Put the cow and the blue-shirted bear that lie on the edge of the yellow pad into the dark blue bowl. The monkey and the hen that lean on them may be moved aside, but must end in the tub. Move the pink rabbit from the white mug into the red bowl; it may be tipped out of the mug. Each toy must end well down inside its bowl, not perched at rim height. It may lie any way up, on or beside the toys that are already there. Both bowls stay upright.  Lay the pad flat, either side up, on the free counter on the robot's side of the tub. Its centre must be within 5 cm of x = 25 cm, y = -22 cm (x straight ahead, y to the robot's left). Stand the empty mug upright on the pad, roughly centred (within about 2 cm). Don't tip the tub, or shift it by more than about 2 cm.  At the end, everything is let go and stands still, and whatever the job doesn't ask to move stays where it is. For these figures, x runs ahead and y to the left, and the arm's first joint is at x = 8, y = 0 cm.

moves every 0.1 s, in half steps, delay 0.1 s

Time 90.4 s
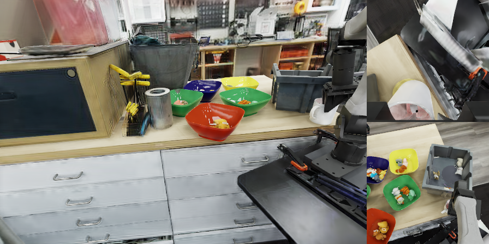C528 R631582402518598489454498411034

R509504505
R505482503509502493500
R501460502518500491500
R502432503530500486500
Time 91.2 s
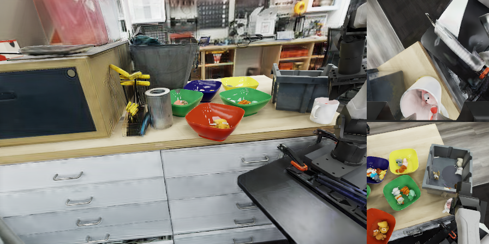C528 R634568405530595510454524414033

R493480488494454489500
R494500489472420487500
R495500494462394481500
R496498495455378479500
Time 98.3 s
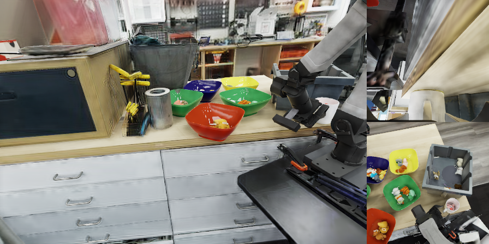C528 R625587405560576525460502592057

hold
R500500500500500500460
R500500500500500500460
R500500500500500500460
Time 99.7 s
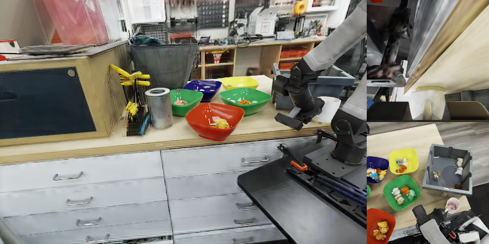C528 R626584403561576524460503591010

R505446506508502488490
R505454509510502487490
R504454512511500488490
R502454516514500489490
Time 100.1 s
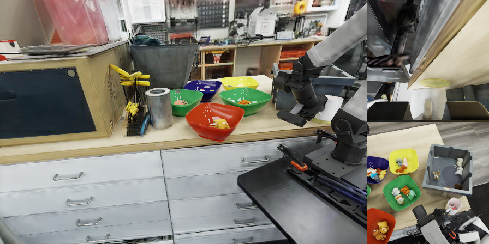C528 R627581402561576523460505591010

R504456515514500489490
R506464513513502490490
R508476507508502491490
R507488502503502495490
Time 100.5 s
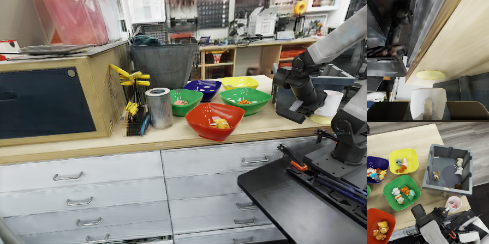C528 R627576404563573526460502592010

R504496499
hold
hold
hold
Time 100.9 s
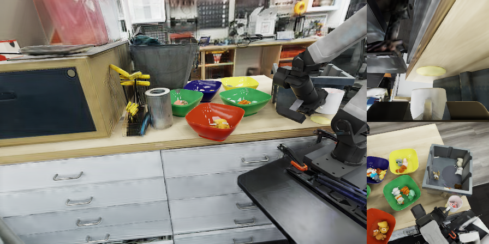C528 R627575404565571527460502592010

hold
R474476487502502509490
R448452473502506519490
R423448474502510529490
R415462473499516537490
R428488468490518536490
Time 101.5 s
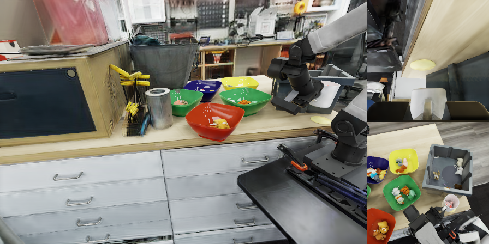C528 R618566405559574532460492591010

R430502464485520535490
R425506467481520533490
R416504475482518535490
R411500478485518535490
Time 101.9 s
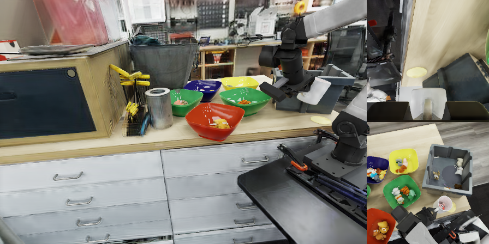C528 R606561404547583531469483593010

R411500478483518534490
R411500478481518533490
R437510476480514523490
R436508477480514523490
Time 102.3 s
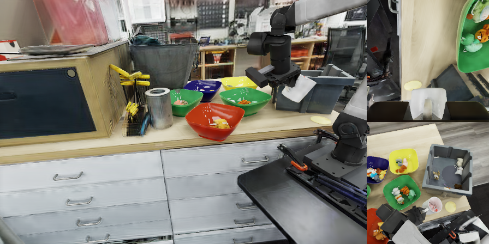C528 R592556405534589530478476595010

R427506476480514526490
R411498481481514531490
R425506483484510525490
R425506480481510525490
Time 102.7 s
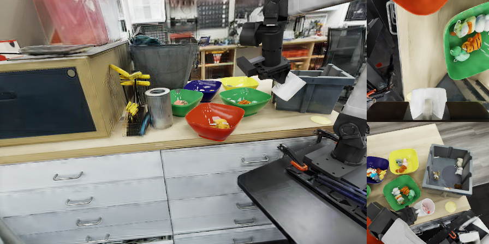C528 R581552406524593528487474596010

R424508478479510525490
R407502482480512529490
R422506483481508525490
R421506481481508525490
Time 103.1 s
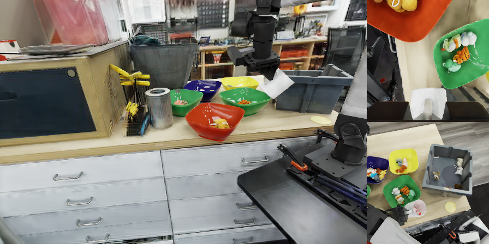C528 R570549406513595527496473596010

R419508478480510526490
R404504482480510529490
R418510481481508525490
R415512480480508526490
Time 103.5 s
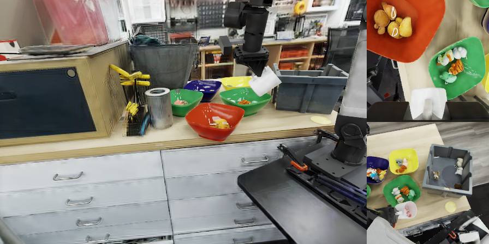C528 R559545407503596527504473596010

R411514481480508526490
R394510485479508532490
R411514484480506526490
R408518484481506528490
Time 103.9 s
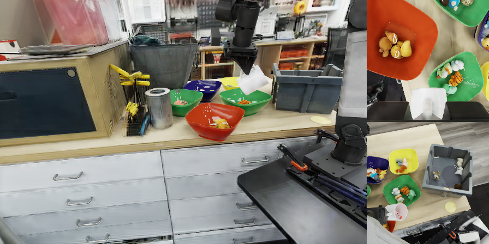C528 R549542407493596527513474596010

R399522486481506531490
R383522491482506535490
R394522492484504531490
R388522494483504534490
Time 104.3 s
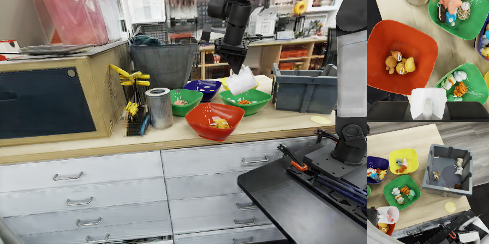C528 R539542407485596525521478595010

R382520496484504538490
R368520498485506542490
R387520496486502537490
R381522495485500540490
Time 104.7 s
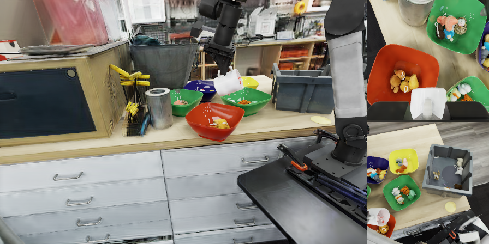C528 R528542408476594525529482594010

R378524497485502542490
R370524501488502546490
R362534503490500554490
R358544501492500560490
